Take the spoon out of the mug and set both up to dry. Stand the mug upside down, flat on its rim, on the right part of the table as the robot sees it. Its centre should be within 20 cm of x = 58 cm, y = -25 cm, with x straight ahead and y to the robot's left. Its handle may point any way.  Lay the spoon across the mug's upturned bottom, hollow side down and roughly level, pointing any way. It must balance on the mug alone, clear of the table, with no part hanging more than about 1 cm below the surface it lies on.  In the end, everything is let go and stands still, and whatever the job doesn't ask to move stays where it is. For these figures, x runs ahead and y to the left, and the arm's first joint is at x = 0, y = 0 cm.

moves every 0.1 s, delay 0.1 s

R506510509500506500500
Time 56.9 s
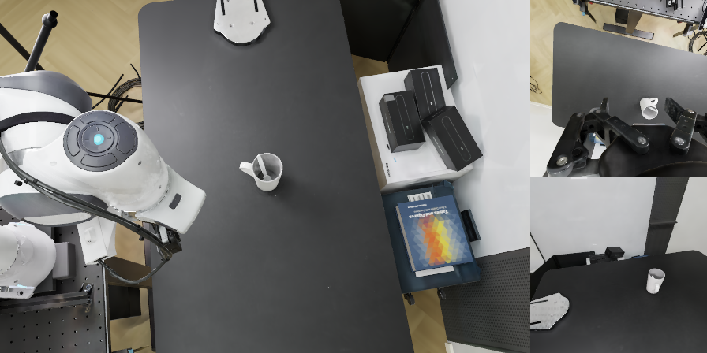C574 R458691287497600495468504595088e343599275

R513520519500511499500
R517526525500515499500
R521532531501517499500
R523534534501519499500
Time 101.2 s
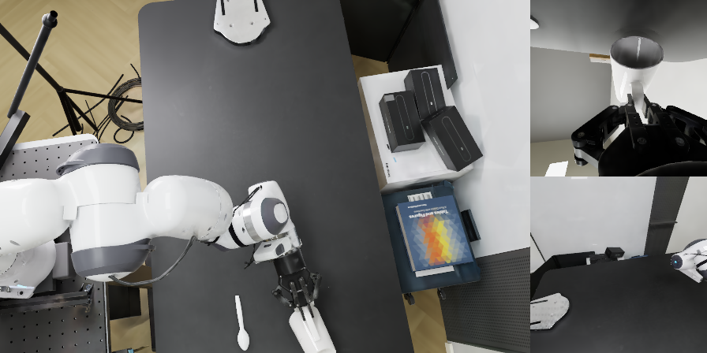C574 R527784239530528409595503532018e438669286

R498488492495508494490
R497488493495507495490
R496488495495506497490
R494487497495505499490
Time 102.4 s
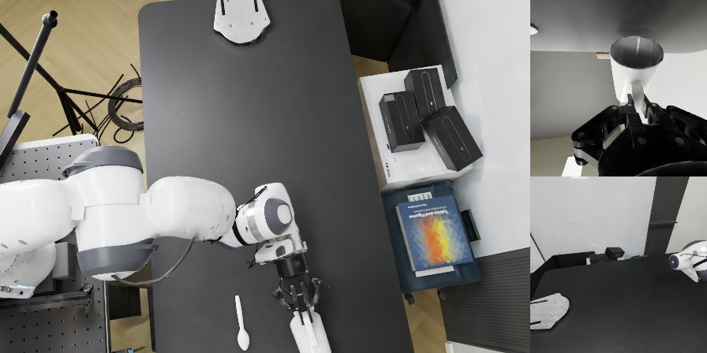C574 R526782237525523406597499525018e438672287

R501496499
R500498499
R499499499
hold
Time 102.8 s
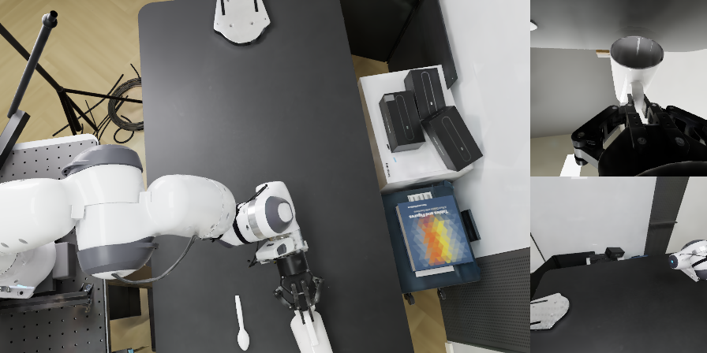C574 R527781237525522406597500526018e438672287

R499506501
R498513503
R496517510502500501490
R495520516504500501490
R495521523505499501490
R495520526506499501490
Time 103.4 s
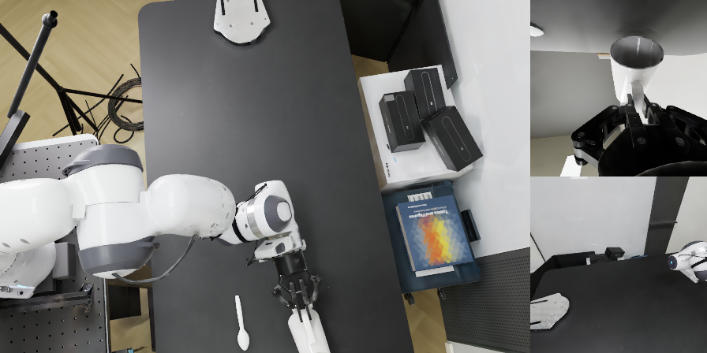C574 R525784241524525406597501525018e438673288

R496520527506499501490
R494523527507499501490
R492527528509500502490
R490531529510500502490
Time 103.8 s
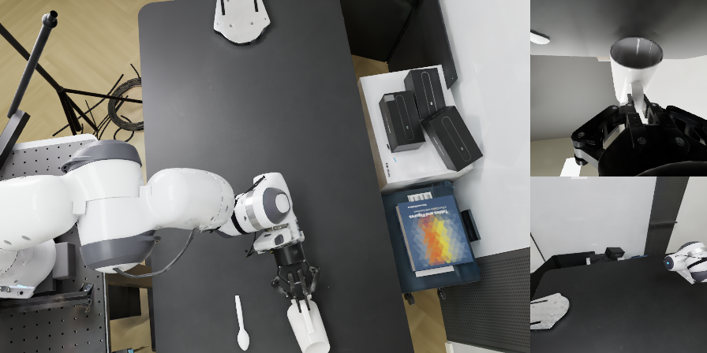C574 R525785246525526407597500526018e437673290

R489536530511500503490
R488540531512500503490
R488543530512500503490
R488547529513499504490
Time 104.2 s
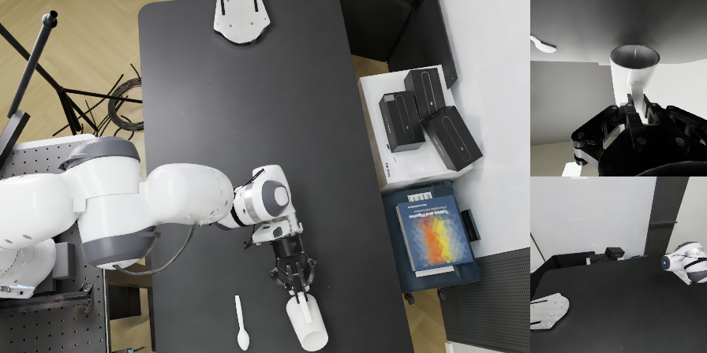C574 R523787252524530408597500525018e437673291

R490544523511499503490
R491545521512499503490
R492546519512500503490
R493544517512500503490
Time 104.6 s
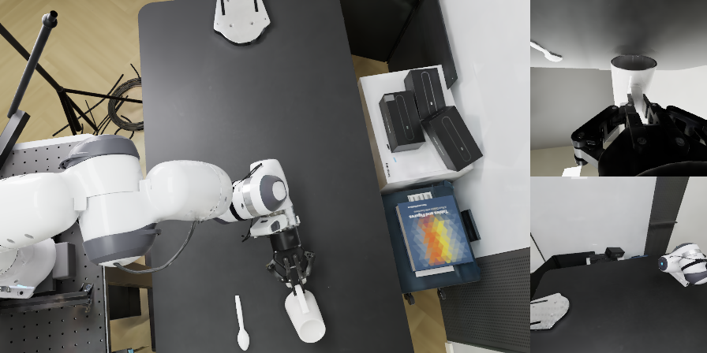C574 R522791256524534409597500526018e437674292

R493544516511500503490
R494544514511500503490
R494544513511500503490
R494544512511500503490
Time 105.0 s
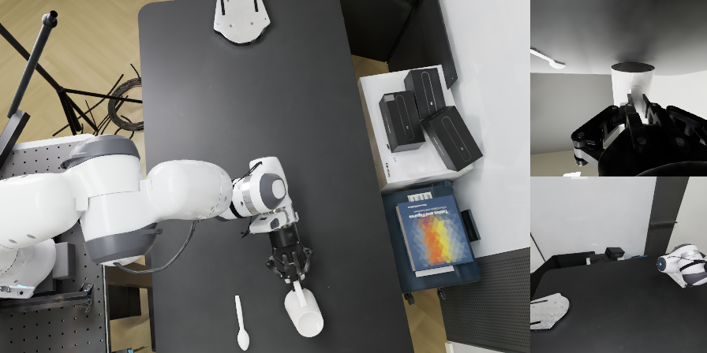C574 R521793258524536410597501525018e437675292

R494543511511500502490
R494542511510500502490
R495539509510500502490
R495537508509500502490
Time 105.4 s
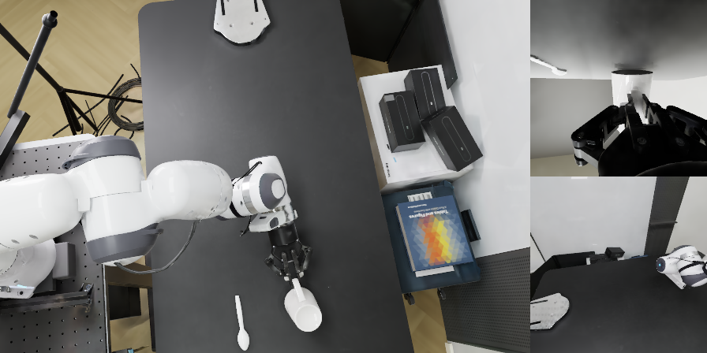C574 R521796260524538411597501526018e437676292

R496534507509500502490
R496531506508500501490
R497529505508500501490
R497528505507500501490
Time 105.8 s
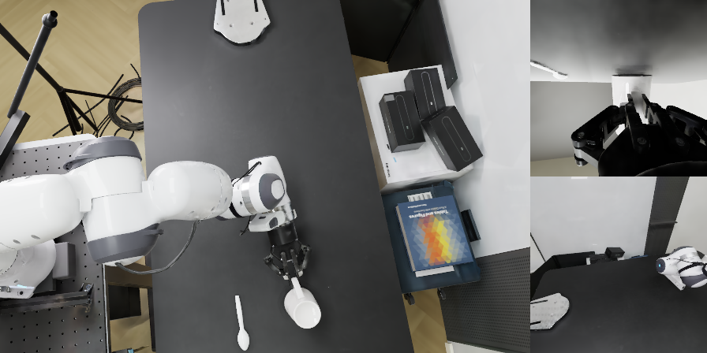C574 R521799261524541412596501526018e437678292

R497525504507501501490
R498519502505501500490
R499510500503501500490
R500503500
